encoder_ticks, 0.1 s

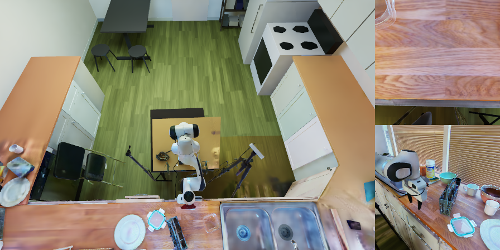R joints -1 -16 1 -147 0 131 48, 423 8 88, -3 4 -100, -4 -100 -3, 80. Camera 576 -22 1701, -48 3 -88, 7 100 0
2039,1865,2060,380,2048,3542,2591,80

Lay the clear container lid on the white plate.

2034,1865,2045,384,2042,3538,2554,80
